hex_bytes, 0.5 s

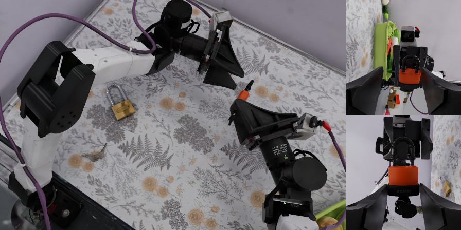R 146 562 223, -29 -1 96, 0 100 1, 48. L 145 576 305, 93 9 -35, 9 -100 -3, 61. Camera 762, 0 94 34, 100 0 0

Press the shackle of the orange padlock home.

800800800800800800F5D7CD8008D97F48188065AF
